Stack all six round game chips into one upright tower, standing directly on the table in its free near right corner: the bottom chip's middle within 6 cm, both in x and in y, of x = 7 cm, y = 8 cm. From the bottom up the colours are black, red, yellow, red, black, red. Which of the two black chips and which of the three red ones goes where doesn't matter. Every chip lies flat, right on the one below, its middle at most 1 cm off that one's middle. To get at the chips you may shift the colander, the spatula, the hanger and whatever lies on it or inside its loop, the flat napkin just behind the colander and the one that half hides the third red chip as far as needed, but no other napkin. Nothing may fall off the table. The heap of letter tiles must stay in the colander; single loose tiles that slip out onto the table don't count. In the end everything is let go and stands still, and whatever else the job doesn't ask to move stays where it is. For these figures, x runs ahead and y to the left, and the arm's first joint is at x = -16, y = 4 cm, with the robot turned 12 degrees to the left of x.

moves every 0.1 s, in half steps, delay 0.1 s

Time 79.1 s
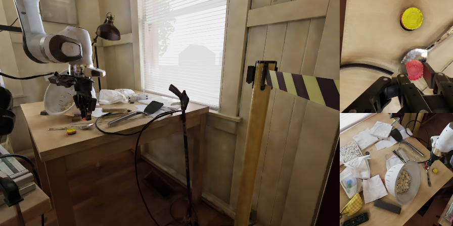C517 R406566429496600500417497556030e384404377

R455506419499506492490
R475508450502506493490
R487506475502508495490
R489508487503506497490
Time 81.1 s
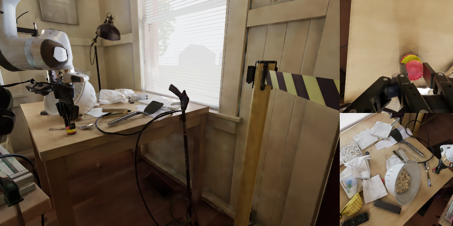C517 R398570418500600500419500559030e384404378

R503496497
R503498497
hold
hold
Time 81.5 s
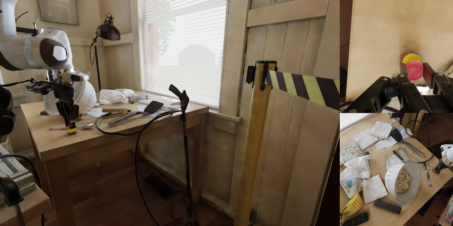C517 R398569417500600500419500559030e383404377

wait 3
R497504499
R495506498
R495510498
R495512498
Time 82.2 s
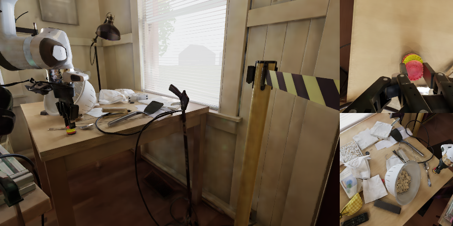C517 R399569417500600500419500559030e383404377

R492514503
R493516505
R494516507
R495516508
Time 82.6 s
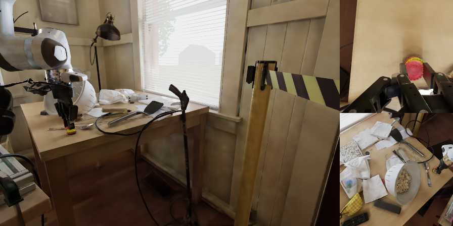C517 R398570416501600500419501558030e383404377

R497514510
R500514511
R500512513
R502512512
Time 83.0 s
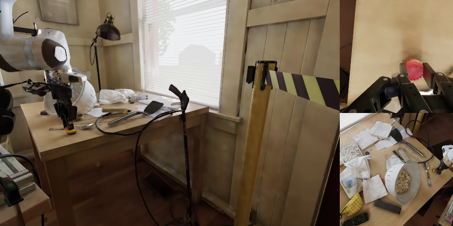C517 R398570415501600500419500558030e384404378

R502512510
R500510506
R500506504
hold
